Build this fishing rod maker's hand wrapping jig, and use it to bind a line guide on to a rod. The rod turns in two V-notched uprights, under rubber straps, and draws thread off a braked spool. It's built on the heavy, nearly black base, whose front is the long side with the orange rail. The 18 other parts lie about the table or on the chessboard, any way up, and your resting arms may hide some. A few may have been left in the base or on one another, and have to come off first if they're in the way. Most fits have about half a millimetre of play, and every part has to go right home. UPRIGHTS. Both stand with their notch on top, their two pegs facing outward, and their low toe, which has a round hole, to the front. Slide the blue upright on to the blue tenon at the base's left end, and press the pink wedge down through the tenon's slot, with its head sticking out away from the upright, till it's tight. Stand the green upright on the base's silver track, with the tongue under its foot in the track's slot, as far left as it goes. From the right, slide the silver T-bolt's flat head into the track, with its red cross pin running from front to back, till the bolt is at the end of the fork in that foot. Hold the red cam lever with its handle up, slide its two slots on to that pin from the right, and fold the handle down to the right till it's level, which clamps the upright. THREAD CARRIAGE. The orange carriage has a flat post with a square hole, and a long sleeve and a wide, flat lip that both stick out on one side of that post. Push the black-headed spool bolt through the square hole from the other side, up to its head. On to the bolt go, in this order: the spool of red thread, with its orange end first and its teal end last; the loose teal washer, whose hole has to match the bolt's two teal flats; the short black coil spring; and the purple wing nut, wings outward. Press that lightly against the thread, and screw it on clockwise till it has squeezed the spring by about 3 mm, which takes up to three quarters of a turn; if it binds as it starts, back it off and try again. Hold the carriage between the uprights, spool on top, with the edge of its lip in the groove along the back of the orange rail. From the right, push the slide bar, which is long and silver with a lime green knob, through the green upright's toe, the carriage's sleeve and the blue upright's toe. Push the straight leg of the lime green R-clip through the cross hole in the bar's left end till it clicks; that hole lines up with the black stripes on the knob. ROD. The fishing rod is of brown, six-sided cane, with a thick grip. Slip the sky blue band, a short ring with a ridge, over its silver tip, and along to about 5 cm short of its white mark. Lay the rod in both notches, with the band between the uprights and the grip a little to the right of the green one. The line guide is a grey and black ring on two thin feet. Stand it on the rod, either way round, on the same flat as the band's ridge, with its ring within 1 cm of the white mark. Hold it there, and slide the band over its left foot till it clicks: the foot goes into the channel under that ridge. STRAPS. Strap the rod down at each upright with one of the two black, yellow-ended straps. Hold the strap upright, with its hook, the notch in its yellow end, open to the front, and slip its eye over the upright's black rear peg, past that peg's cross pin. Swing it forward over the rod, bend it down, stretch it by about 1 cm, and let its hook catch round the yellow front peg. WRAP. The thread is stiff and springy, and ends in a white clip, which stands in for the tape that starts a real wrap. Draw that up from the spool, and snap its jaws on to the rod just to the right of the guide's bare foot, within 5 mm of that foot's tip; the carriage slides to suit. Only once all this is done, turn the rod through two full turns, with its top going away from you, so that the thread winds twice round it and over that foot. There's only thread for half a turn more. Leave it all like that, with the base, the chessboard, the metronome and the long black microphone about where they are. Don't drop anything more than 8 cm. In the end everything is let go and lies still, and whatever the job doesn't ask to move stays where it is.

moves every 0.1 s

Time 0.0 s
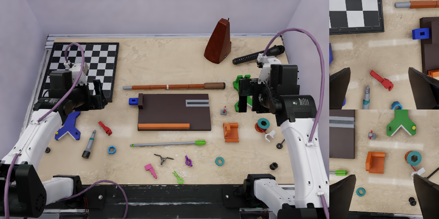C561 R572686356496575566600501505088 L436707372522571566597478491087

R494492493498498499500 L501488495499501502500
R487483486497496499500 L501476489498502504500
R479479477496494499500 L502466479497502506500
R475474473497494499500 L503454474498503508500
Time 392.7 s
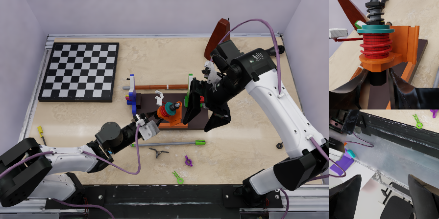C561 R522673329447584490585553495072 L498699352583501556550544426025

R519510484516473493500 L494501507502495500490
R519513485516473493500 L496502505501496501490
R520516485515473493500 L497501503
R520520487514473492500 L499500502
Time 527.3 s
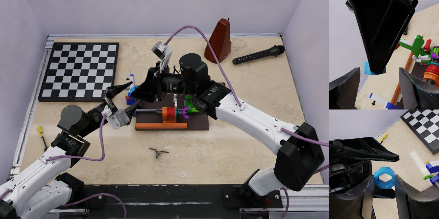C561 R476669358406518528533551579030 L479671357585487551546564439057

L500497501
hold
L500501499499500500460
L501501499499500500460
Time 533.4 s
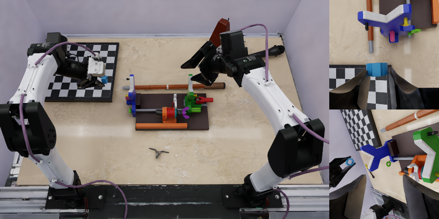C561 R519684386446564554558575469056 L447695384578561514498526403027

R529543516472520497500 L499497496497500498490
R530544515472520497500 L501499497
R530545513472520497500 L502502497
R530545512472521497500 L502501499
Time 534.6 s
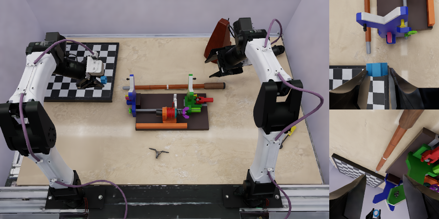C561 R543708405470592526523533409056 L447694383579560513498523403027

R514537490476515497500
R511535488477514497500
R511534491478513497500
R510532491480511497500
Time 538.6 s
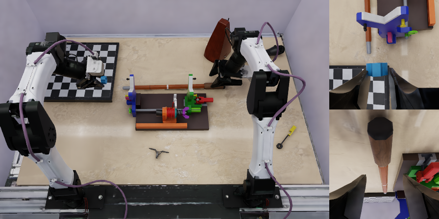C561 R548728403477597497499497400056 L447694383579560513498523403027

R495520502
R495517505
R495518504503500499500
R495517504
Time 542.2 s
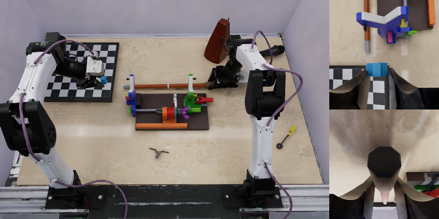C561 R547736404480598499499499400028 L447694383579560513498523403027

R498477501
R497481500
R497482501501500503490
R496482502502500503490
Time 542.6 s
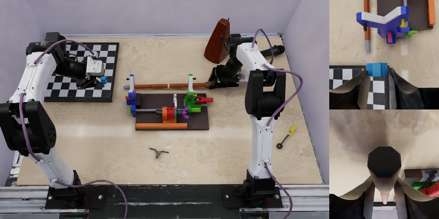C561 R548735404480598498499497400028 L447694383579560513498523403027

R496483503503500503490
R496485503503500503490
R497487501502500503490
R497487502502500503490
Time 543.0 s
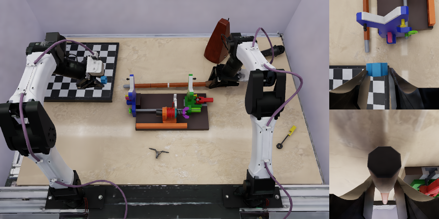C561 R548734404480598498499497400028 L447694383579560513498523403027

R496488502502499502490
R497490502503499502490
R498492501
R500495501
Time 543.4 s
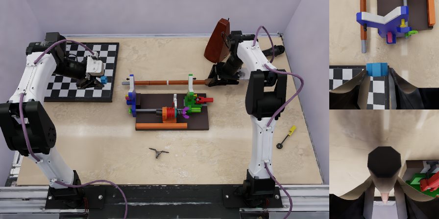C561 R547730404478598500499499400028 L447694383579560513498523403027

hold
R500504499
R501506499
R501506499
R501506498
R500506497
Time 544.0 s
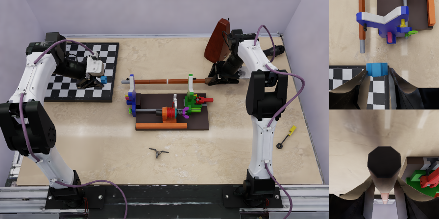C561 R547729404477597500499500400028 L447694383579560513498523403027

R501506497
R501505498
R501503500
R500503500
R500503500
R503491499501501500490
R505480499502501500490
R508460497505500500490
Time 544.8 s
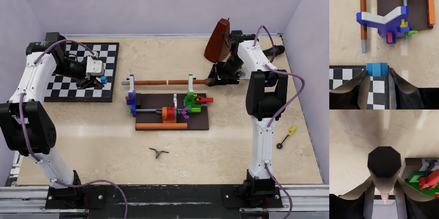C561 R547730404478597500500500400028 L447694383579560513498523403027

R510441497508500500490
R513423498511500501490
R514413499513501501490
R515414494514501501490
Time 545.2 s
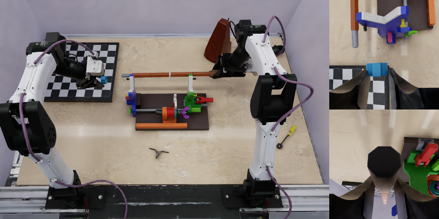C561 R549712404477597509500509400028 L447694383579560513498523403027

R514421484512500501490
R510445471509500501490
R507465468507500501490
R505483468506500501490
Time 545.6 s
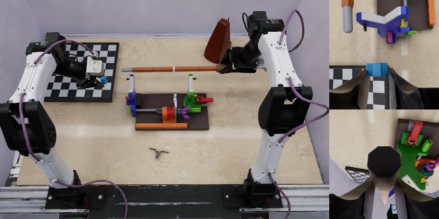C561 R552696395477596516500517401028 L447694383579560513498523403027

R504492476505500501490
R503496491506501501490
R503497497506501501490
R503497499506501502490
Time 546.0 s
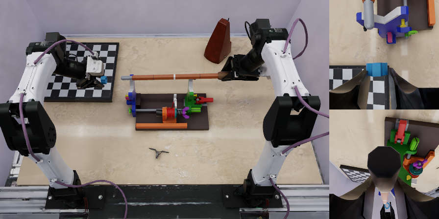C561 R553696388477596517501518402028 L447694383579560513498523403027

R503496497506501502490
R503494497506501502490
R502493498506501501490
R501494498506501501490
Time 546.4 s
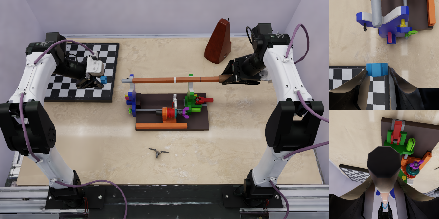C561 R553697385477595519501520402028 L447694383579560513498523403027

R501495498506501501490
R501496500505501501490
R501494503505501501490
R501494506504501501490
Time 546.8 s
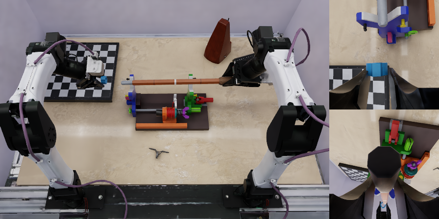C561 R553697383477595521501521402028 L447694383579560513498523403027

R501495506503501501490
R502496505503501501490
R501496505503501501490
R501496505503501501490
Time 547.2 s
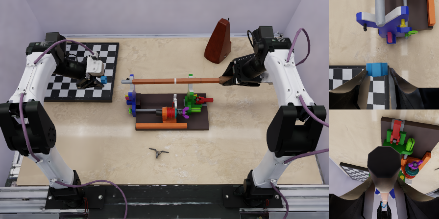C561 R553697384476595522500523403028 L447694383579560513498523403027

R501496504
R501497502
R500498501
hold
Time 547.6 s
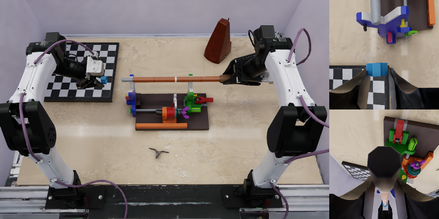C561 R554696385476594524500524403028 L447694383579560513498523403027

hold
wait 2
L509499499
L518500499
L516499499
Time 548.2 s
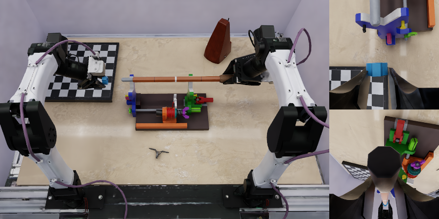C561 R554696385476594524500525403028 L449695383579560512498521402027

L519497499
L516494501
L515495501
L512495501
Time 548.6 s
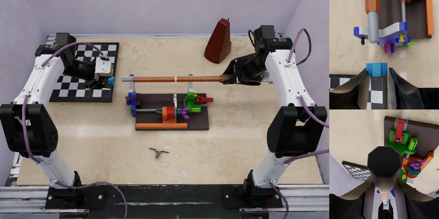C561 R554696385476594524500525403028 L454695382579560511498521402027

L510496501
L508497502
L509497501
L510496501
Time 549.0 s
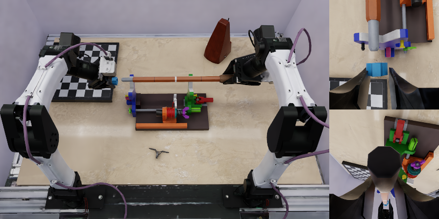C561 R554696385476594524500525403028 L457695382579560512498521402027

L510496501
L509495501
L506496501
L503496501
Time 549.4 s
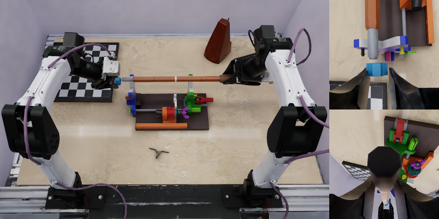C561 R554696385476594524500524403028 L459695382579560512498521402027

L501496501
L500496501
L501496500
L501496500
L501496500
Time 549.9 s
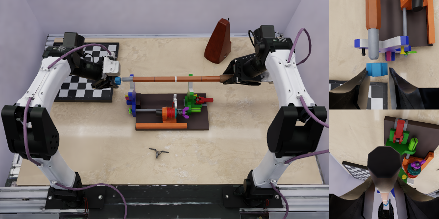C561 R554696385476594524500524403028 L459695382579561513499522402027

L501497500
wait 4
L501500501
L501499501499500500490
hold
L500499502
hold
L500499502
L500499502
L500499502
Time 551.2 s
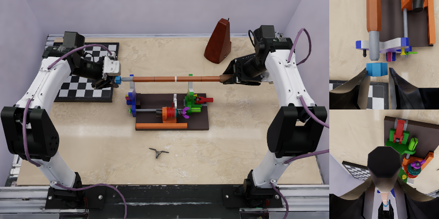C561 R554696385476594524500524403028 L460694382578561513499523403027

L500499502
hold
L500503501
L500504500
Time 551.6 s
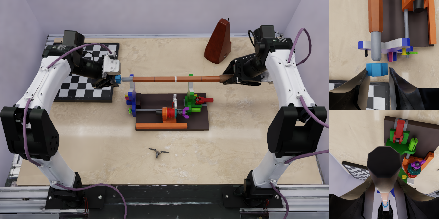C561 R554696385476594524500524403028 L460693383578561513499523403027

L500503500
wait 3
L504500500
L509500500
L513500500
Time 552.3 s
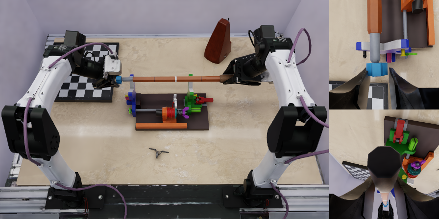C561 R554696385476594524500524403028 L461694382578561512499521402027

L515500501
L514500502
L513500501
L510501501
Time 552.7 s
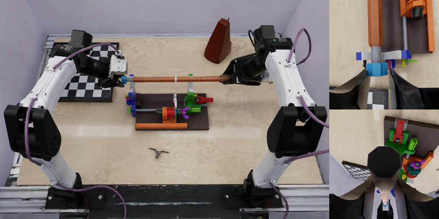C561 R554696385476594524500525403028 L465693382578561512498521402027

L509501501
L509502501
L509502501
L507502500
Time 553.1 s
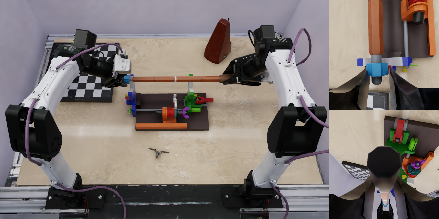C561 R554696385476594524499524403028 L468693383578561512498521402027

L504502500
L502503500
L501503500
L500503500
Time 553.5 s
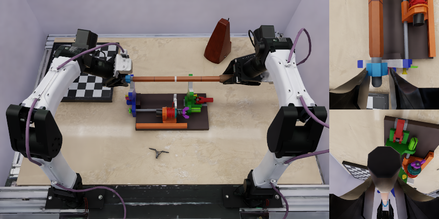C561 R554696385476594524499524403028 L469693383578561512499521402027

L500503500
L500502499
hold
hold
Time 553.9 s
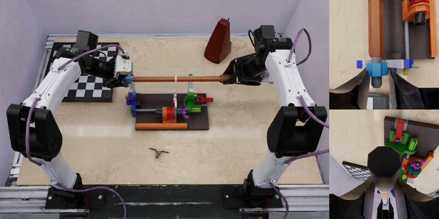C561 R554696385476594524499524403028 L469695383578561513499522402027

L500497498
L500497498
L500497498
L500497498
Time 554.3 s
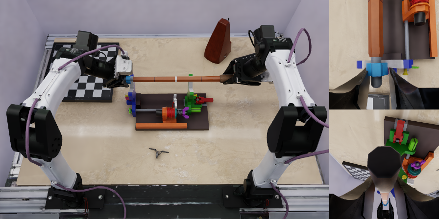C561 R554696385476594524499524403028 L469694383578561513499522402027

L500498499
hold
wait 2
L504499498496500499490
L508499497493499498490
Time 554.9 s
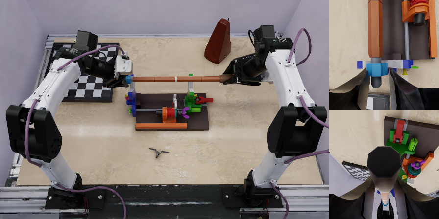C561 R554696385476594524500524403028 L469694383578561513499522402027

L510499499499501498490
L510499502507502498490
L510498504502502500490
L508497503494501501490
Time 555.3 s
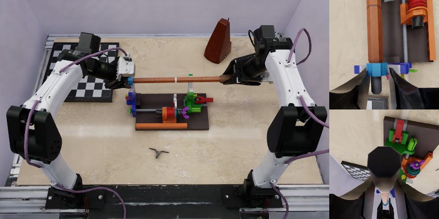C561 R554696384476594524500525403028 L471695382579561513498523403027

L509495503499500501490
L510498502505499500490
R502501501 L509503500500499498490
L507502501493499496490
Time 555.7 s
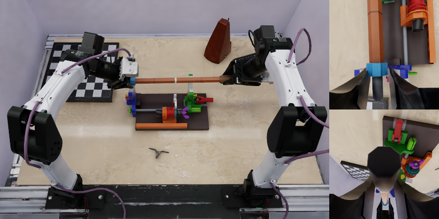C561 R554696384476594523501524403028 L473694381578562513498523403027

R501500502 L508498505498501497490
R501500502 L510498506505503498490
L511498504500502499490
L512498502494501500490
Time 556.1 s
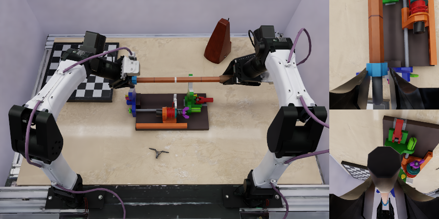C561 R554696384476594523500524403028 L474694382578561513498523403027

L510498501498500499490
L511499501505499498490
L508502501503500497490
L505500502499501498490
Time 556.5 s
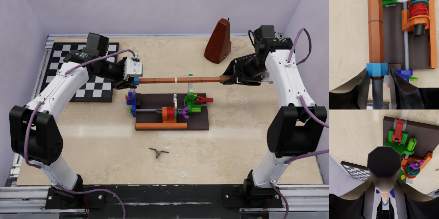C561 R554696384476594523501524403028 L476695382577562514499524403027

L503496504498501498490
L504496504498501498490
L504498504498501498490
L503498504498501498490
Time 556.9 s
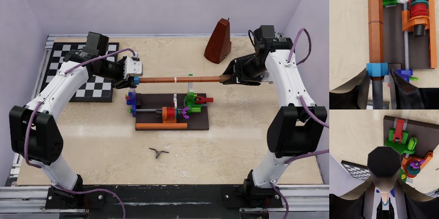C561 R554696384475594524500524403028 L476694382577562514499524403027

L503498504498501498490
L503499503498501498490
L503499501498501498490
L502500499
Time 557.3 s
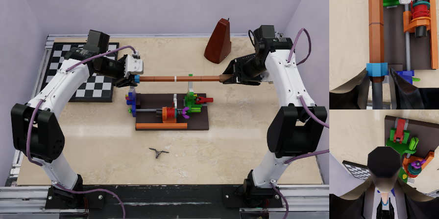C561 R554696385475594524499525403028 L477694383578562513499523403027

L502500498
hold
L501500498
hold
hold
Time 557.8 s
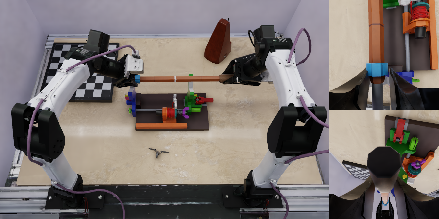C561 R554696385475594524500525403028 L477694383578561513498522402027

L501500498
hold
L504500498497499498490
L508501497495498497490
L510501498500500497490
L510501501506503497490
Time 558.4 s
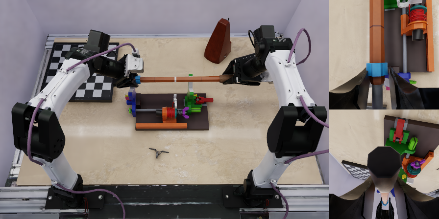C561 R554696385475594524500525403028 L477694382579560512500519402027

L512500501503504500490
L513498501499503502490
L514497500502501502490
L515497499508499502490
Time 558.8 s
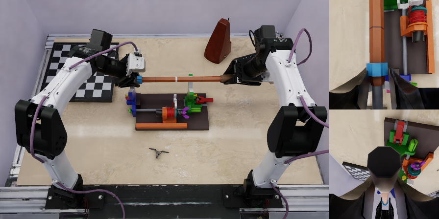C561 R555696385477594524499525403028 L479695383579561510499517401027

R498499500 L514496498505499499490
R497499500 L514496499500499497490
R495497501 L515492500504502498490
R495497501 L518492500508504499490
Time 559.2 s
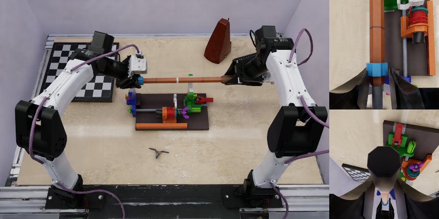C561 R555696384478595523500524403028 L480696383579561511500518402027

R495497501 L520491500504503501490
R496497501 L522491500500502502490
R495497501 L523491499504500500490
R494497501 L524494497508499498490
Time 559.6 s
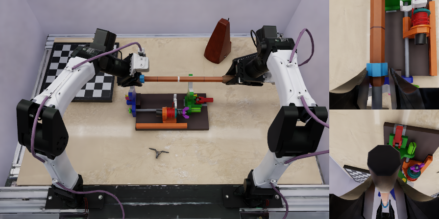C561 R557697384479595524498524403028 L481695384577562512501518402027

R492497501501498502490 L521496496506500497490
R491496500501497504490 L519493497503503497490
R489495501501498505490 L517488498503503497490
R489495501501498505490 L517488498503503497490
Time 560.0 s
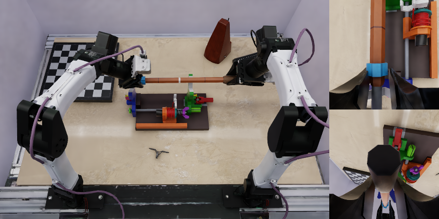C561 R557697384481595523499524403028 L482696383577562513502519402027

R489496501501498505490 L518489498503504497490
R489496501501498505490 L518489498503504497490
R490496501501498505490 L518489498503504497490
R490496501501498504490 L517491498503504497490
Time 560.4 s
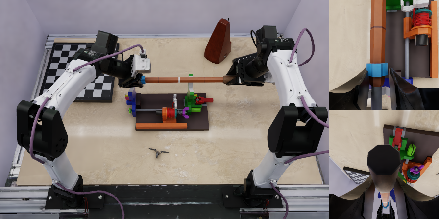C561 R557697384480595523498524403028 L481696384577563513502519402027

R490496501501498504490 L518492497503504497490
R490496501501498504490 L518492497503504497490
R490496501501498504490 L518492498503504497490
R490496501501498504490 L518492498503504496490
R490496501501498504490 L517492498503504496490
R490496501501498504490 L518492497503504496490
R490496501501498504490 L518492497503504497490
R490496501501498504490 L518492497503504497490
R491496501501498504490 L517492498503504497490
R490496501501498504490 L513494498503504496490
R490496501501498504490 L509495499503504496490
R490496501501498504490 L509496499502504496490
R490496501501498504490 L506497499502504496490
R491496501501498504490 L503498500502504496490
R491496501501498504490 L502499500502504496490
R492496500501497504490 L500501500501504496490
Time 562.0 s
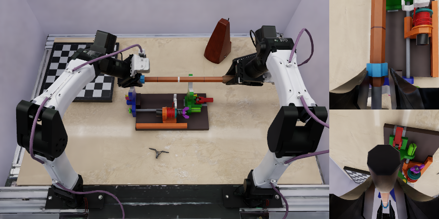C561 R556697385480595524498524403028 L481695384577562514502519402027

R493496500501497504490 L499502499501504496490
R494497500501498503490 L498504499500504496490
R496498500500498502490 L499505498500504497490
R498498499 L501505497500504498490
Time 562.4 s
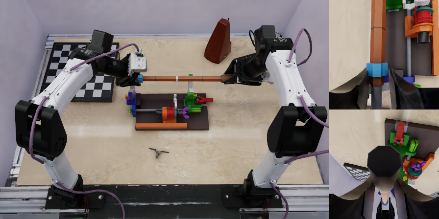C561 R555696385477594524498524403028 L479695385578561514502520402027

L503505497500504498490
L504505497500504498490
L503505498500504498490
L503505498501503498490
